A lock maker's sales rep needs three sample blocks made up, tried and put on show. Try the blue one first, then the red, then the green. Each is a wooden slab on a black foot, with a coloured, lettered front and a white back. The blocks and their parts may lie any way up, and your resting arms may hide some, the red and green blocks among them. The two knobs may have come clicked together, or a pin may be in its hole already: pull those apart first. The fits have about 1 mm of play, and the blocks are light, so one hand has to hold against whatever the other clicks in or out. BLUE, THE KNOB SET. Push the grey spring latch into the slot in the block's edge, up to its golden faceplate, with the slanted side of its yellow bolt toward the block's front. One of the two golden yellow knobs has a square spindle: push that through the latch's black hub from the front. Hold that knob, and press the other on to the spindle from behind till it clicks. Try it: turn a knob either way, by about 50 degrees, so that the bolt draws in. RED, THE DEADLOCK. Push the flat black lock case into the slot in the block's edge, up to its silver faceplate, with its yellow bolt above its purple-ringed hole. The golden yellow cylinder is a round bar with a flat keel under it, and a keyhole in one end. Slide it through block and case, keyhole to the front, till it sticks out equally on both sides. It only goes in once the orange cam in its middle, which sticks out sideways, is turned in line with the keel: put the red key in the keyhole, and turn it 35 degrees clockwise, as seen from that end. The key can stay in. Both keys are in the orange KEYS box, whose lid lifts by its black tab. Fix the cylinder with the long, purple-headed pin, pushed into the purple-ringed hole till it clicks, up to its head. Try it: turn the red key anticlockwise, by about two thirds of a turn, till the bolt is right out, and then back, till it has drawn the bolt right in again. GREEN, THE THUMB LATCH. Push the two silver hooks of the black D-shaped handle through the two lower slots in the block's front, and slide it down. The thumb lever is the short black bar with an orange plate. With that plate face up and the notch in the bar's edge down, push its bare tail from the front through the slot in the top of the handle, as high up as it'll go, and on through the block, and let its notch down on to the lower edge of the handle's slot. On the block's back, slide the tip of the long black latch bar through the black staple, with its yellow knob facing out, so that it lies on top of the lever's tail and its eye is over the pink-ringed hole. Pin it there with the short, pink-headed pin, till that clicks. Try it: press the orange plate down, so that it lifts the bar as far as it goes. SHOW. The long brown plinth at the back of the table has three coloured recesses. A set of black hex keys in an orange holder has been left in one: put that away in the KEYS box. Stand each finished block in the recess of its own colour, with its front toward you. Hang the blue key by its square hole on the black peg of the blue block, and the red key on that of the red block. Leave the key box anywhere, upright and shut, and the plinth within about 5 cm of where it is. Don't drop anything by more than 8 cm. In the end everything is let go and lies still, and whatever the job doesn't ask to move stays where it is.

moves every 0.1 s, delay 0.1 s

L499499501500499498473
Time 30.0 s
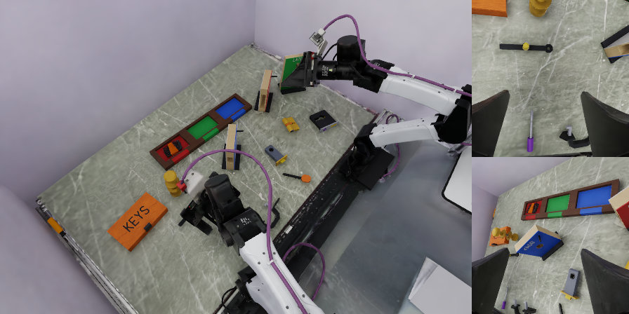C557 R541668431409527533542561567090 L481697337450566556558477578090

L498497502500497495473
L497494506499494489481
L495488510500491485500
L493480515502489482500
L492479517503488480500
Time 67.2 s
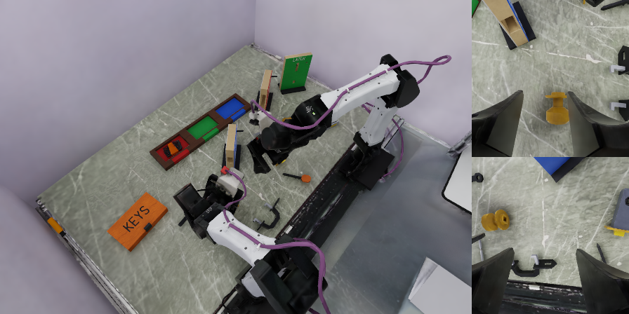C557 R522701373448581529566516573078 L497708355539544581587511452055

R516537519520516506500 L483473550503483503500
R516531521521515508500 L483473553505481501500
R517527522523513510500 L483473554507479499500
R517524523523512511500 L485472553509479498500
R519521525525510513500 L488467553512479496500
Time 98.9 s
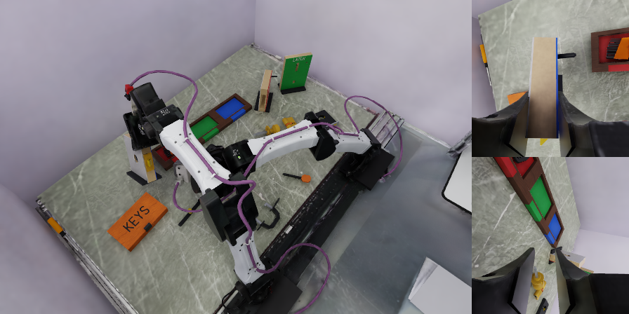C557 R479698385449546573492413549027 L427677375438569538573533560030

R514455543497507504500 L487490499505507501490
R516459543498507503500 L494491505505507501490
R516463543498507502500 L498491508505506501490
R519468542498507500500 L500491509505505501490
R522468542498507500500 L500491508505504501490
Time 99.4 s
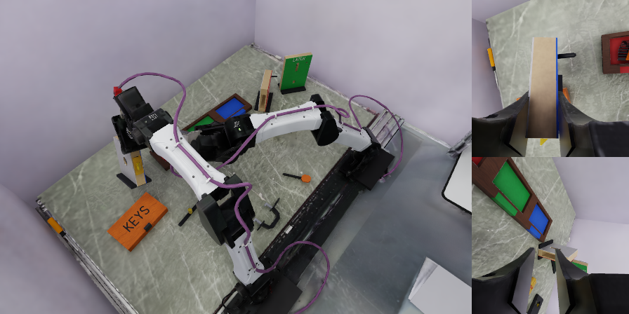C557 R482688401455545577500414550027 L423676372439568540574533559030

R525467543498507500500 L499491508505504501490
R526467541498506500500 L499491508505503501490
R527465540497506501500 L499492506505503501490
R528466540497506501500 L499492504504502501490
R527469537497506501500 L499493502
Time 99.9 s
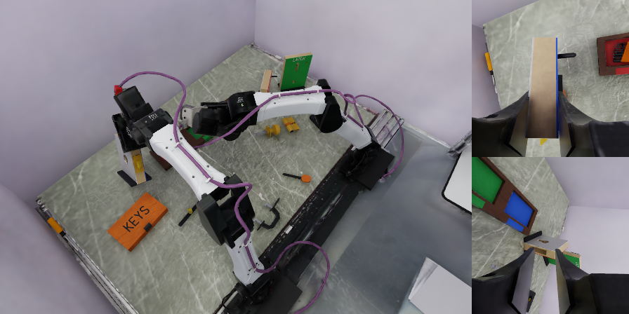C557 R489681417464545582506414550027 L423675374440567543576531557030

R530471537497506500500 L499495500
R532473537497506500500 L500496499
R533475535497506499500 L500496499
R535473535497506500500 L500497499
R536473534497507500500
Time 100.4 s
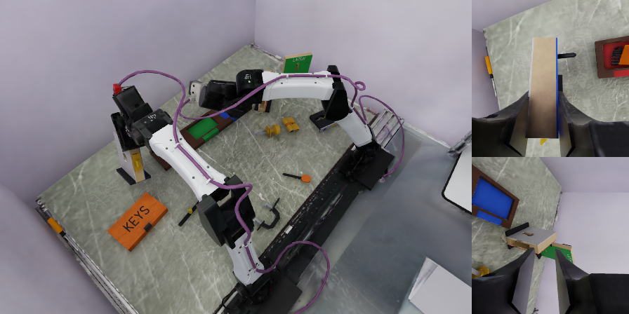C557 R497675432473545585512414549027 L423674374440566545576530557030

R537475532497506500500
R539475531496506500500
R541477531496506500500
R540477529496506500500
R538479525497506500500
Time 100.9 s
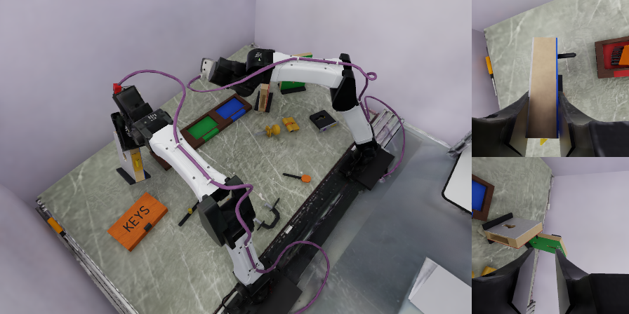C557 R508668445482546587518414549027 L423674374440566545576530557030

R534482519497504500500
R530486514497503499500
R527488510497502499500
R523487509497502500500
R521489507497501500500
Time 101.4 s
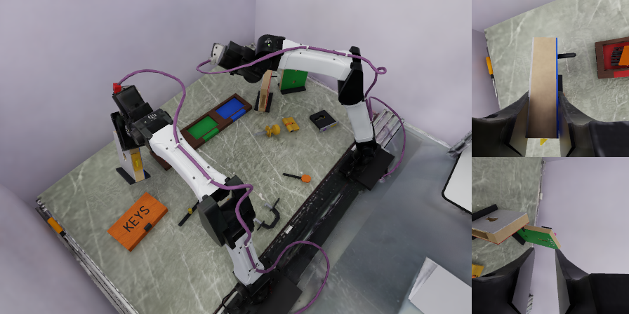C557 R516665453488546588522415548027 L423673374440566545576530557030

R520489506
R520489505497500500500
R519488504
R518488504497501501500
R517490504
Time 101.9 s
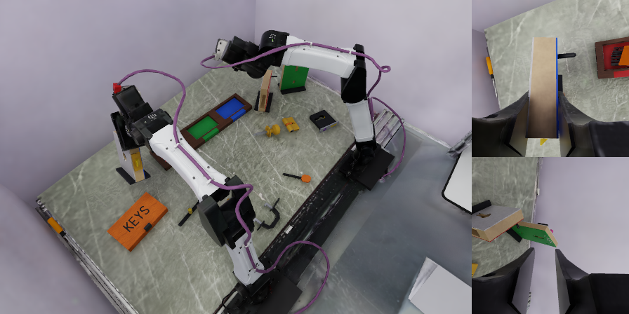C557 R519663455490547588522415547027 L423673374440566545576530557030

R515491502
R513491501
R512490499
R511490499
R512490499
R511490499
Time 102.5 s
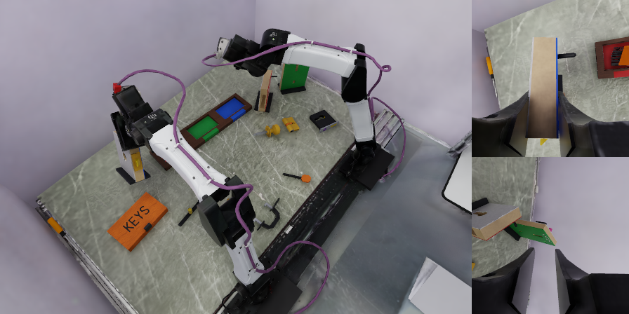C557 R521663456492547588522415548027 L423673374440566545576530557030

R510491499
R508494499
R504500500
R500506500
R498507500
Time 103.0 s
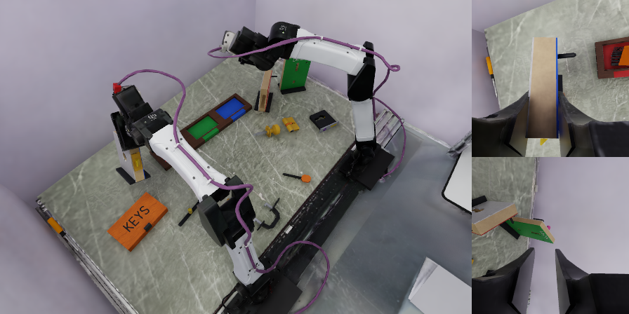C557 R524659456490548587524416549027 L423673374440566545576530557030

R498505500
R497503501
R497503501
R497503501
R497503501
R497503501
R497503501
R500506502498500501537 L507502505500501501490
R503509503496499502537 L514502511501502502490
